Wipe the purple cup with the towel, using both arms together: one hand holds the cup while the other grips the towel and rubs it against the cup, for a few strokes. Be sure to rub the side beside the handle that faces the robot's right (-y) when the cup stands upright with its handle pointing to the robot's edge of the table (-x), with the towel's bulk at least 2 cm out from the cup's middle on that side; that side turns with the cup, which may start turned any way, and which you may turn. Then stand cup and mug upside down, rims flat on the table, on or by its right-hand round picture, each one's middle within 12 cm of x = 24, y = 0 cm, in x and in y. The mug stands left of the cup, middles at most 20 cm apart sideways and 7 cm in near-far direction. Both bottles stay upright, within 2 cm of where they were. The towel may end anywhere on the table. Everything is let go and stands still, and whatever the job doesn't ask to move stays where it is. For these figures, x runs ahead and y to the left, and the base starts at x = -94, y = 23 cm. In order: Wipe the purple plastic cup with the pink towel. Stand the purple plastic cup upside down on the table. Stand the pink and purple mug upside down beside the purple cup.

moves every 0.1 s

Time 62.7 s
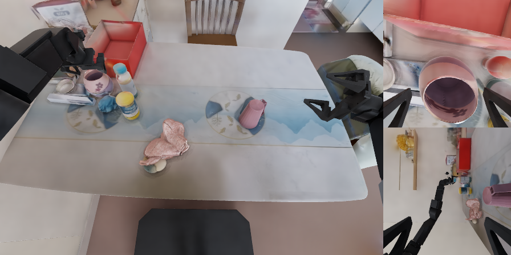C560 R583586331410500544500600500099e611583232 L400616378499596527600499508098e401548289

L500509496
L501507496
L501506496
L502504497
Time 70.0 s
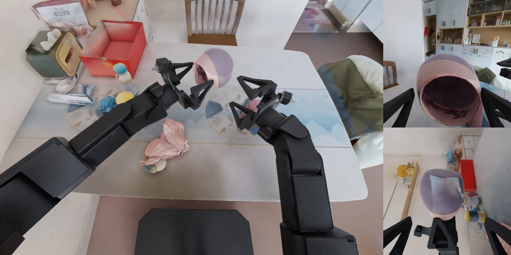C560 R525585327440500580501600500099e566605216 L505580340581483557557494418091e407583263

R489498496 L511503506505502497490e513503507
R491497497500501500500 L510503505503502498490
R493497498 L507501504503501498490
R492496497e501499499 L504501505503501499490
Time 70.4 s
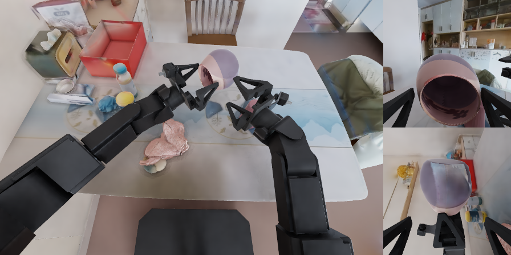C560 R523585327441500581501600500099e564606215 L509582341582478554554497416091e411584265

R494498497e503499499 L505499503503502498490
R493497497 L506498503503501499490
R496498498500501500500 L506499503503501499490
R496498498 L504497502502501499490
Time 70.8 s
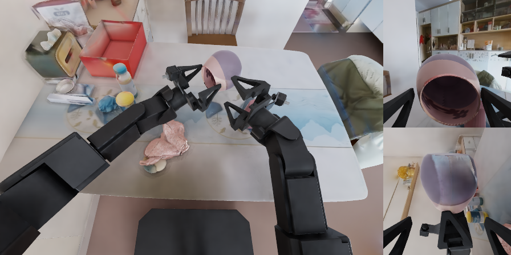C560 R522584327441500581500600500099e564606215 L511584342582476551553499415091e413585266

R496498497 L502496503
R497499497 L500494502
R498499497 L500494502
R498498498 L500494502
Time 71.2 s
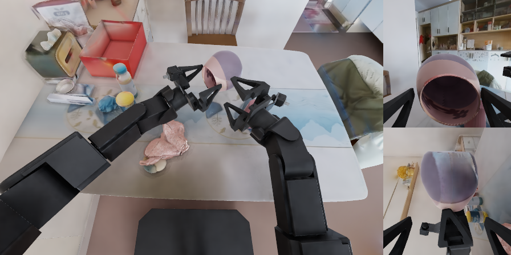C560 R522584327441500581501600500099e564606215 L511584342582476551553499415091e414585267

R498498499 L500494502
R498498499 L500495501
L500496500
L500498500
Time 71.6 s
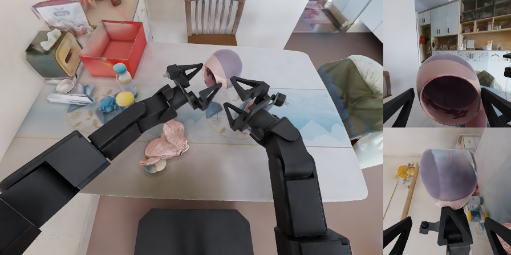C560 R521584326441500581500600500099e563606215 L511583342582475551553499415091e414584267

L499498501
hold
L499498500
hold
R493500509
R486501517
R481501522
R482502524
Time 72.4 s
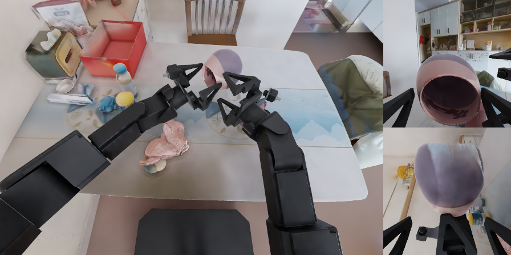C560 R516584331442500581500600501099e561606220 L511583342582475551553499415091e414584267

R487504519e503498522
R490504516e507498519
R492503513
R496503514
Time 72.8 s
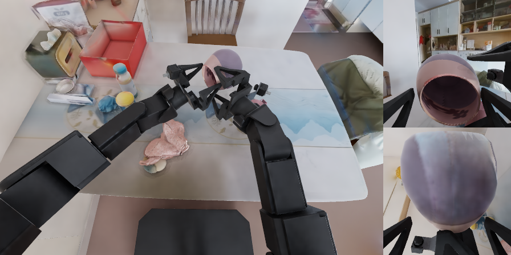C560 R512584336442499581500600500099e560606226 L511583342582475551553499415091e414584267

R498503510
R497502510
R497501510e509497513
R496499511e509497515
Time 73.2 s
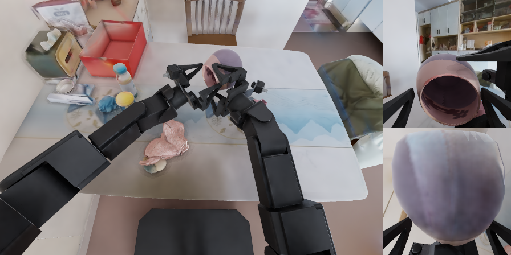C560 R510584339442499581499600501099e560606229 L511583342582475551553499415091e414584267

R496499509
R501502510
R499501510
R499500509
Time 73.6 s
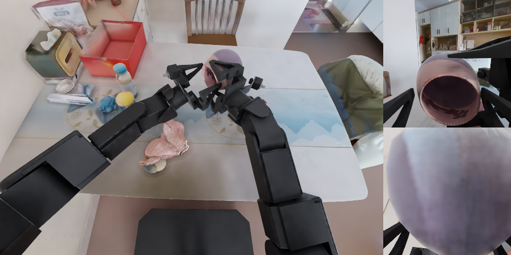C560 R509583341442499581500600501099e561605232 L511583342582475551553499415091e414584267

R500500507e507497509
R501502505e508497507
R501502504
R504503504
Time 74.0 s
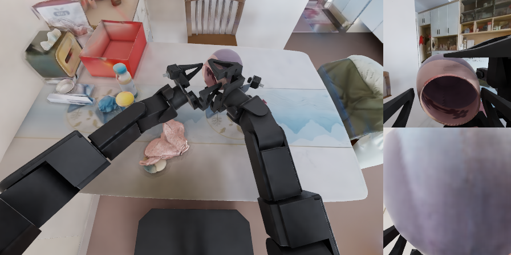C560 R508583342442499581500600500099e562605233 L511583342582475551553499415091e414584267

R503502504
R503501503
R501500502
hold
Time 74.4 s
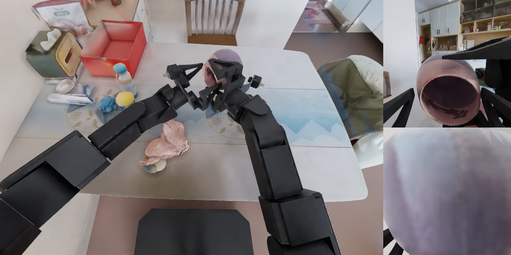C560 R509584343442500581500600500099e563605234 L511583342582475551553499415091e414584267

hold
hold
hold
R500499500500500500490
R500499500500500500490
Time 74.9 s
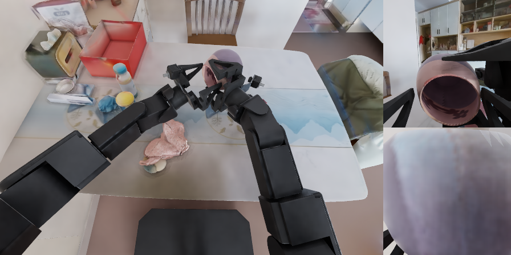C560 R509584343442500581500600500096e563605234 L511583342582475551553499415091e414584267

R500499500500499500481
R500499500500500500490
R501499501500500500490
R500499500500500500490 L500499501500500500514
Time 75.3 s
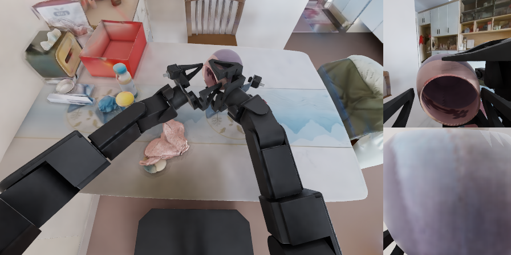C560 R509584343441500581500600500096e563605234 L511583342582475551553499415091e414584267

L500499500500500500509
L500500500500500500508
hold
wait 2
R502498501 L487501493
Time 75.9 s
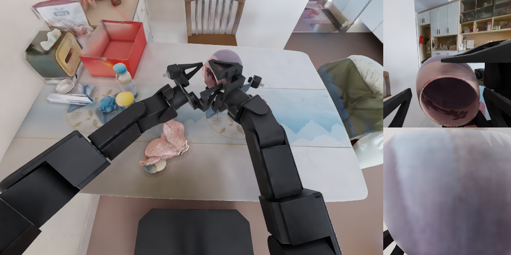C560 R509584343441500581500600500096e563605234 L512583342582475551553499415098e414584267

R505498503 L474500485
R506498504 L467501481
R508500504501500498490 L464500482498499504500
R508502504 L468494481496500506500
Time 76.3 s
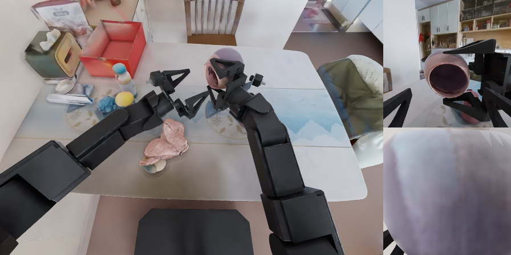C560 R510584344441500581501600501096e564604235 L500583335583479551552498415098e403582260

R508504504501500497490 L471489481498500506500
R506508503502500492490 L471489480497500508500
R504511501504500487490 L471489479494500510500
R501510499503499488490 L473488482496500510500
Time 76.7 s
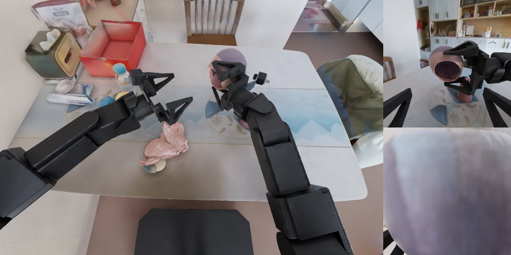C560 R513587345441504581513599504096e569603236 L489581328585494552552499415098e390575253

R499511499503499488490 L473487482496500510500
R500511500505499486490 L473488480494500510500e473477479
R500511499503499489490 L474489481496500509500e475478480
R501513499503499487490 L486492491499500504500
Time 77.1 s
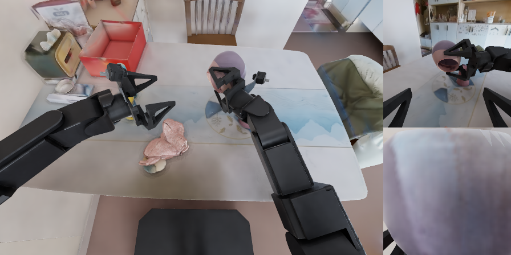C560 R513591344442511581531595510096e574602238 L480578322585509552552499415098e381567247

R500514499505499483490 L497495497
R501516499506499482490 L499498500
R502517499506499482490 L499498500
R501518499505498482490 L499498500
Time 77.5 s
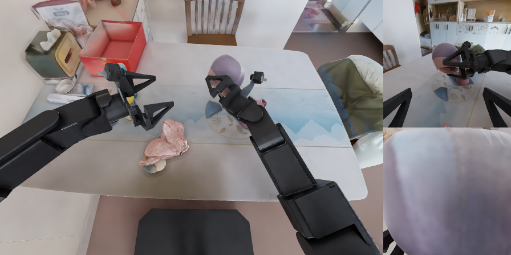C560 R514598344445518582554582518096e579600239 L479578321585509552552499415098e380566246

R501517499505498482490 L500497500
R501516500505499482490 L500498500
R500517499505499482490
R500517498505499482490
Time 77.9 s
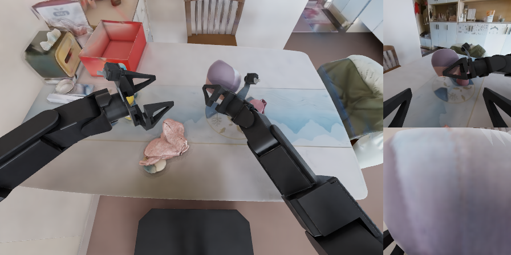C560 R515604344451526583574563525096e583598242 L479577321585509552552500415098e380566246

R502517498505499482490
R502517499505498482490
R502517499505498482490
R502517500505499482490
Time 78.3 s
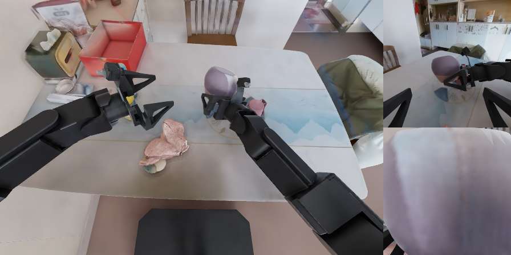C560 R516610344456531584586542530096e586596245 L479577321585509552552500415098e380566246

R501518499505499482490
R501519499505499482490
R502520499505499482490e498499503
R502528498505499483490e496500502
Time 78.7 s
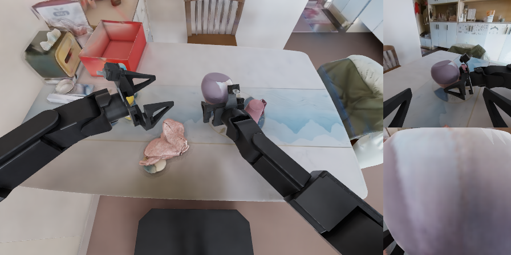C560 R518617345465533588594511533096e587595247 L479577321585509552552500415098e380566246

R501534498503500485490
R499528496500499490490
R498521499
R497516501
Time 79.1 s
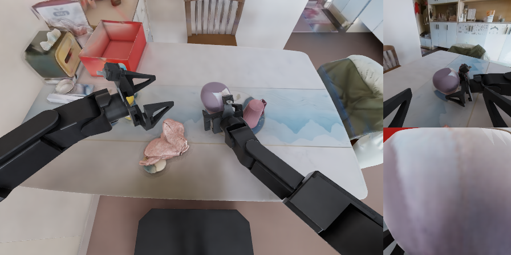C560 R519627344469535588594499533096e586595248 L479577321585509552552500415098e380566246

R496520500
R497518498
R496515498
R496512498
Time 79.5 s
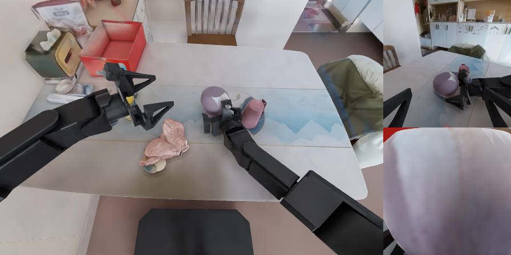C560 R519633345469535588594499533096e584595248 L479577321585509552552500415098e380566246

R495511497
R495509497
R495509497
R495510497
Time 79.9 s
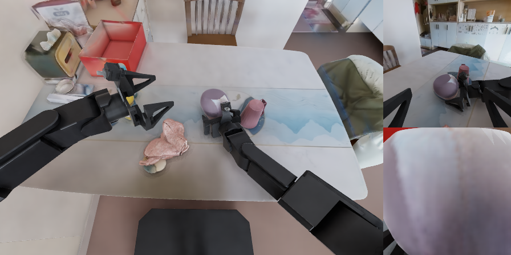C560 R519636345469535588594499533096e583596248 L479577321585509552552500415098e380566246

R495509497
R496508497
R497507496
R497507496
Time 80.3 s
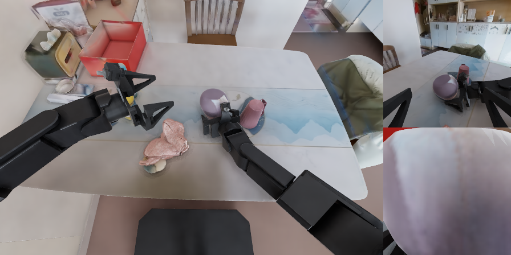C560 R519636345469534589594499533096e583596249 L479577321585509552552500415098e380566246

R497507496
R498506496
R499504497
R499503497
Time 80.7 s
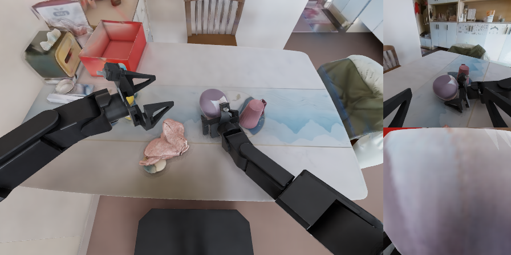C560 R518636345469534589594499533096e582596249 L479577321585509552552500415098e380566246

R499503498
R499502498
hold
hold
hold
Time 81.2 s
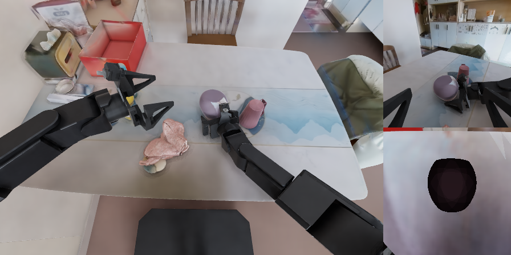C560 R518637345469535588594499533096e582596249 L479577321585509552552500415098e380566246

R500500499500500500514
R500500499500500500506
R500499499500500500505
R499497500
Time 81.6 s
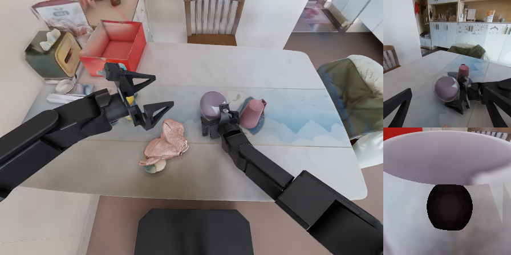C560 R518638345469536588594499533099e582596248 L479577321585509552552500415098e380566246

R499497500
R499497500
R503496491
R506496482
R508495475
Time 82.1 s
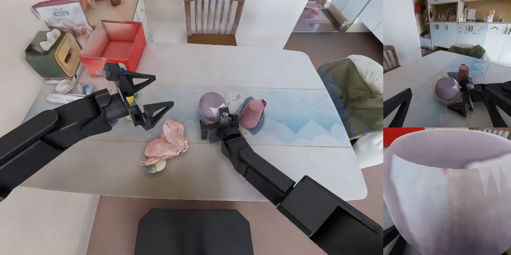C560 R518638340468536588594501534099e584597245 L479577321585509552552500415098e380566246

R513493477
R515487475500500499500
R514481474
R512477477501500499500
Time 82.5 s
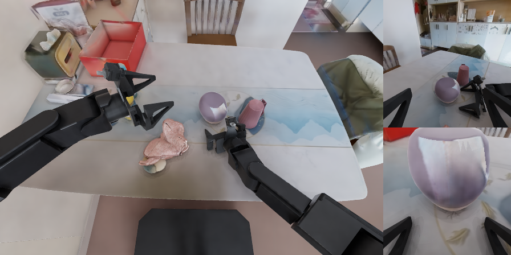C560 R523636328469540587594500533099e590596236 L479577321585509552552500415098e380566246

R507481489
R503481493
R506483492502500500500
R508486489
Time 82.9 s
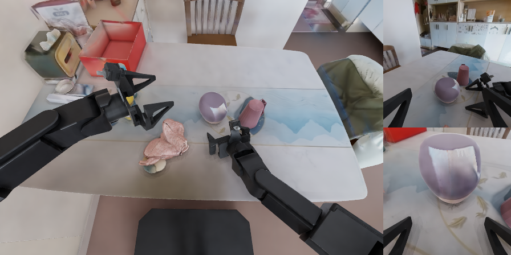C560 R523633324469540586594501533099e593596232 L479577321585509552552500415098e380566246

R508487493501499500500
R506486496
R506486498
R506488497501501499500
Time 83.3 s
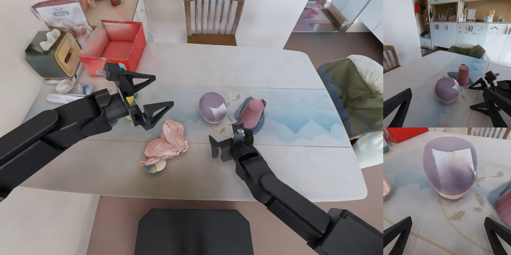C560 R525631320468540586594501534099e595595230 L479577321585509552552500415098e380566246

R506489497
R505488498
R505490499
R505492501
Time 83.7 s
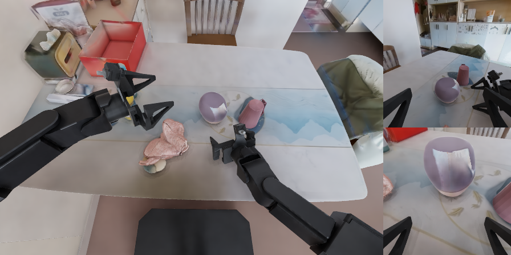C560 R525629318469541586594501533099e596594228 L479577321585509552552500415098e380566246

R504492503
R504493503
R504493503
R504493503
R503494503
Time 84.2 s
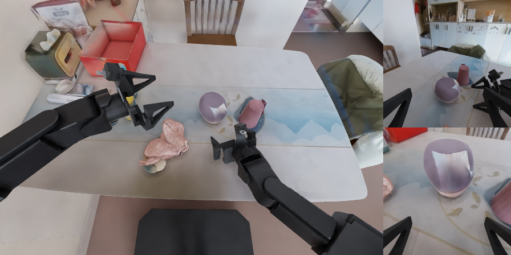C560 R526629318469541586594500533099e597594228 L479577321585509552552500415098e380566246

R502496503
R502496503
R502498502
R501498501
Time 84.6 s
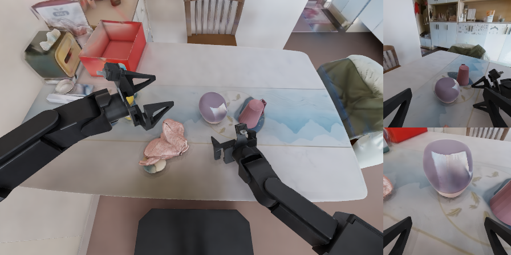C560 R526628318469541586594500534099e597594228 L479577321585509552552500415098e380566246

hold
hold
hold
hold
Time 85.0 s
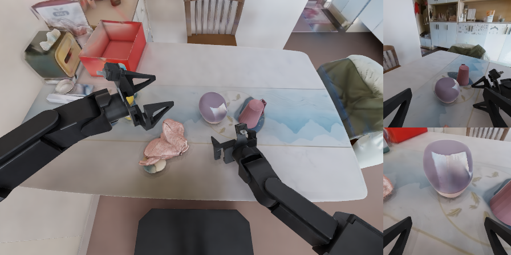C560 R526628318469541586594500534099e597594228 L479577321585509552552500415098e380566246

hold
hold
hold
hold
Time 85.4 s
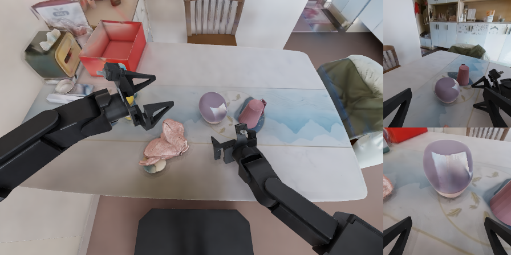C560 R526628318469541586594500534099e597594228 L479577321585509552552500415098e380566246

hold
hold
hold
hold
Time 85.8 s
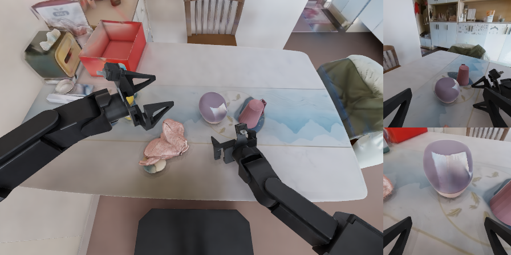C560 R526628318469541586594500534099e597594228 L479577321585509552552500415098e380566246

done
